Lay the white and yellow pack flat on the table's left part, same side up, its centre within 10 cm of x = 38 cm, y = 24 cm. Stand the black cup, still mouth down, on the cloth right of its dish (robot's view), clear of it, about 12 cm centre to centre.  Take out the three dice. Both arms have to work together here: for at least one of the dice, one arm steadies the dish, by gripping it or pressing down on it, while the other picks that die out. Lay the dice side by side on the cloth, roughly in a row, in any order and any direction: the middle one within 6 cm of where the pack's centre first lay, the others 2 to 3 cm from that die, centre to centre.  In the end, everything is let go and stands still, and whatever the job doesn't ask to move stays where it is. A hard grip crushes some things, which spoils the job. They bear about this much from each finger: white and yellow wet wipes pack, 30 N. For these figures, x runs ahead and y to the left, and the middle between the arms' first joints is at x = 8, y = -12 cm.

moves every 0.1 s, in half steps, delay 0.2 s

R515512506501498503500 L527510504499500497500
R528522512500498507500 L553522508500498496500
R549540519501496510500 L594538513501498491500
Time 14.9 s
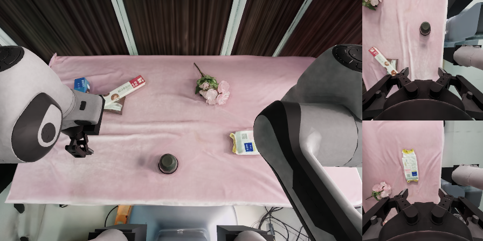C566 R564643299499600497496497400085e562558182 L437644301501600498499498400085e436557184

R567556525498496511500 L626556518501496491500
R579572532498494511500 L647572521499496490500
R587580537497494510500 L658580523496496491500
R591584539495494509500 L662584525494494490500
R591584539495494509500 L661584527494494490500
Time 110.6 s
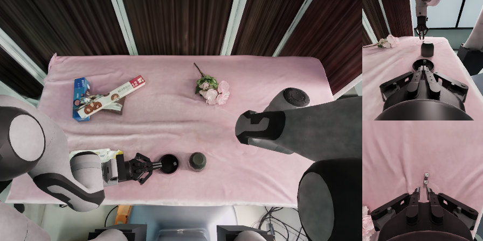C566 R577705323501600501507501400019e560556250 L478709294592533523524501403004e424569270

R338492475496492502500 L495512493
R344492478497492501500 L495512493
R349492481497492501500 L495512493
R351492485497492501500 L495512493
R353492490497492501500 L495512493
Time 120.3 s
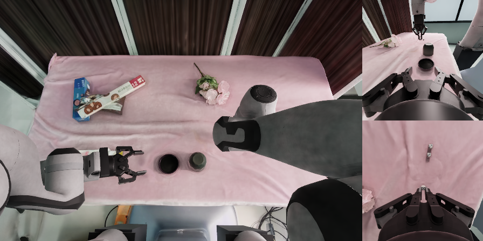C566 R558704322501600498512498401009e557555247 L464698295588544520521502402071e427557250

R559492486502506504491 L458466469495504513500
R552500486504506505491 L464468467494506515500
R549506487502506504491 L467470465492506514500
R542508487 L473472468493504512500
R528520488503506499491 L485474470495502509500
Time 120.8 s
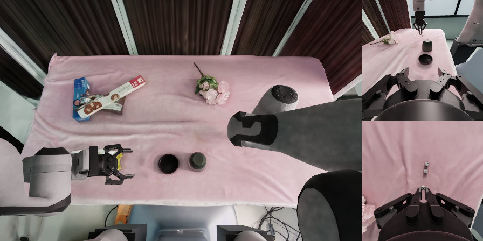C566 R571704322500600499509499400009e560556248 L455696293585550516518502402085e427554243

R514528492 L492478470494502506500
R507532492501504498491 L498482468495502504500
R504532493 L499484469495502504500
R504530493501504498491 L499484469495502504500
R505522496 L499484469495502504500
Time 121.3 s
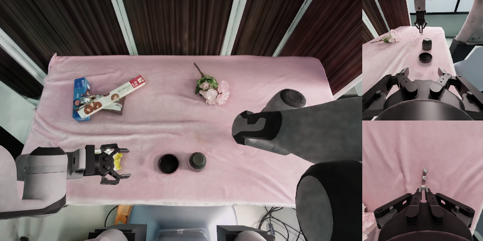C566 R575707321499600500506500400009e560556250 L452695293583553516518502402085e427553239

R505518499 L500482477
R505518499 L497480489
R504516500 L497482501
R504512500 L497486505
R503508502 L499494506
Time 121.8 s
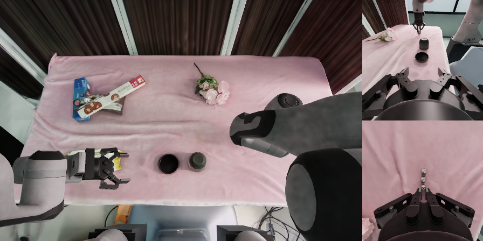C566 R576711320499600500504500400009e559558254 L453694289583554513517499401085e428552236

R503504502
R502500504 L499506502
R502500504 L500506500
R502500504 L500506500
L500506500
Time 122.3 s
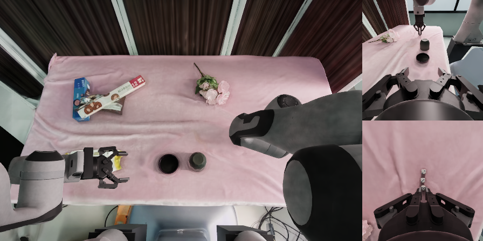C566 R576712320499600500504500400009e559559255 L452692289582555515517500401085e430551232

L500506500
L500506500
L500506500
R498500499 L500506500
R496500500 L500506500
R496500500 L499504502
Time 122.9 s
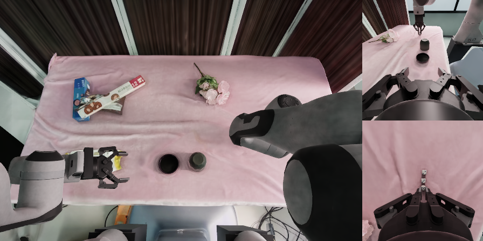C566 R576712321500600500504500400009e559559255 L452692289582555514517500401085e430551233

R496502500 L500504504
R498500499500500500525 L499502506
R498500499498500499525 L499500506
R498500499500502500525 L499500506
R498500499500502500516
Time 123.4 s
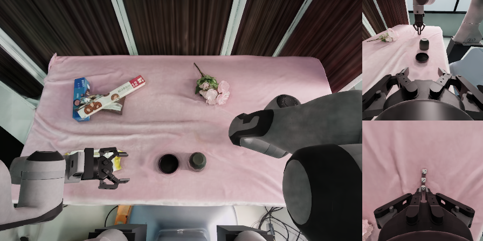C566 R576712321500600500504500400018e559559255 L452693289582555514517499401085e429552234

R498500499500502500505
hold
hold
hold
hold
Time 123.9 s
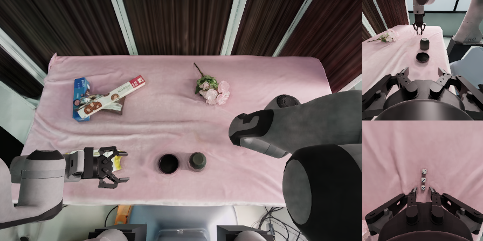C566 R576712321500600500504500400034e559559255 L452693290582555514517500401085e429552234

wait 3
R498486496
R497472494
R502448489500498500540
R505424484500498500540
R505392475499498502540
R503370467500498504539
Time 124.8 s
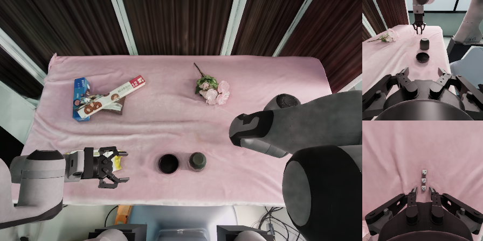C566 R577711321501600500503500400040e559558253 L452693290582555514517500401085e429552234

R502368462500498507528
R499376458500498507517
R497414461501498505505
R497448466
R501478470
